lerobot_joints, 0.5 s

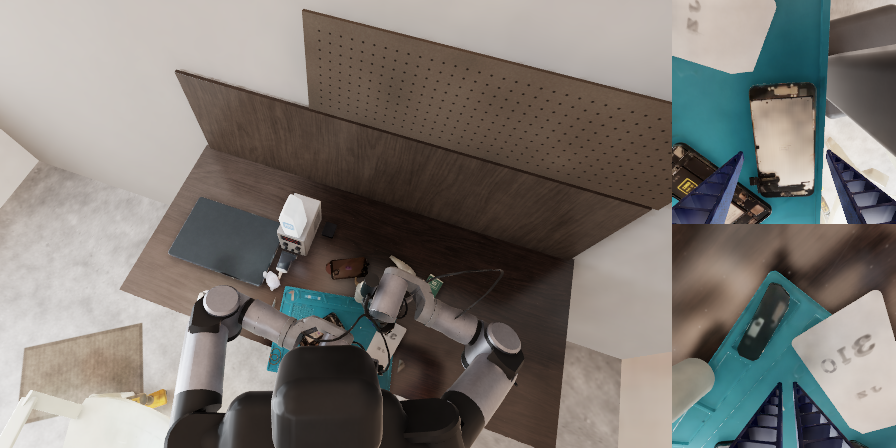R joints -47 -52 45 -118 -65 95 37, 293 -162 23, 0 0 -100, -88 -47 0, 12. L joints -80 22 -78 -121 68 87 75, 165 -53 40, -3 -12 -99, -98 21 0, 77. Camera 67 -30 1216, 42 -2 -91, -3 -100 1
{"right_j1.pos": -47.0, "right_j2.pos": -52.2, "right_j3.pos": 45.2, "right_j4.pos": -117.6, "right_j5.pos": -65.0, "right_j6.pos": 95.0, "right_j7.pos": 37.1, "right_grip.pos": 11, "left_j1.pos": -80.4, "left_j2.pos": 21.6, "left_j3.pos": -78.1, "left_j4.pos": -120.7, "left_j5.pos": 67.6, "left_j6.pos": 87.0, "left_j7.pos": 74.6, "left_grip.pos": 75}

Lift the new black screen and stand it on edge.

{"right_j1.pos": -46.2, "right_j2.pos": -51.7, "right_j3.pos": 46.1, "right_j4.pos": -116.6, "right_j5.pos": -63.6, "right_j6.pos": 93.8, "right_j7.pos": 36.3, "right_grip.pos": 11, "left_j1.pos": -80.4, "left_j2.pos": 21.6, "left_j3.pos": -78.1, "left_j4.pos": -120.7, "left_j5.pos": 67.6, "left_j6.pos": 87.0, "left_j7.pos": 74.6, "left_grip.pos": 75}
